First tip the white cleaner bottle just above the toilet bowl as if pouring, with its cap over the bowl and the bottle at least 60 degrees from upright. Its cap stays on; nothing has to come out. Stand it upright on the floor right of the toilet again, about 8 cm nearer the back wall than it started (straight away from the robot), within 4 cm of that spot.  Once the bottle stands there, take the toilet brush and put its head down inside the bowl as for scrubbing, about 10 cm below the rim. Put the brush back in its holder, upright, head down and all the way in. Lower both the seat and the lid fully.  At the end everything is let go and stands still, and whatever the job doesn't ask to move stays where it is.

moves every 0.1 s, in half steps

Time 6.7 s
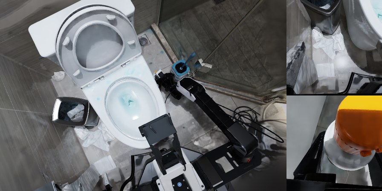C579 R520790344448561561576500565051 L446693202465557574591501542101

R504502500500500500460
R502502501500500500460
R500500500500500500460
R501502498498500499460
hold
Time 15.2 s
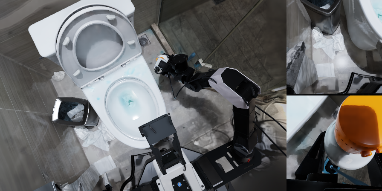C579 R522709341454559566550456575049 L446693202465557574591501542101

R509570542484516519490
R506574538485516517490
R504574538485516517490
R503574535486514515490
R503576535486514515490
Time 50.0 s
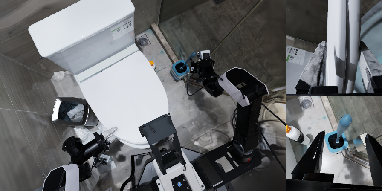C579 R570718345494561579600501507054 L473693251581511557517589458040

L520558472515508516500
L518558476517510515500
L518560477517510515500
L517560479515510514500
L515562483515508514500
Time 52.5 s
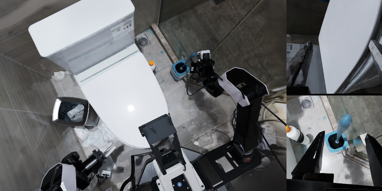C579 R570718345494561579600501507054 L465708235572525564498594465079

hold
hold
hold
hold
hold
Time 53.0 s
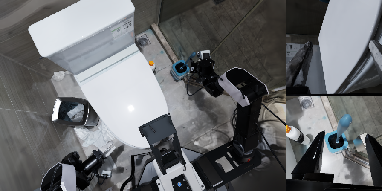C579 R570718345494561579600501507054 L465708235572525564498594465079

hold
hold
hold
hold
hold
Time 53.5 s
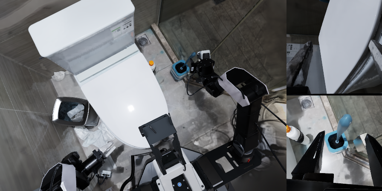C579 R570718345494561579600501507054 L465708235572525564498594465079

done
